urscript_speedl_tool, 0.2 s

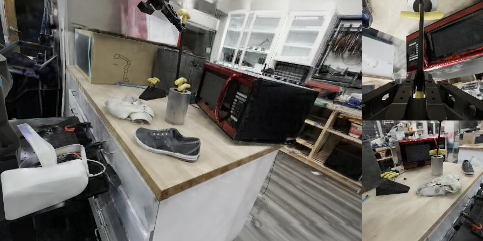R -19 -80 783, 75 65 -14, 25 -8 97, 11. Camera 325, 7 37 93, 98 -19 0

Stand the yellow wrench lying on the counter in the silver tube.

speedl(in_tool([0.028, -0.001, 0.026, 0.00, 0.00, 0.00]), a=5)
rq_move(254)
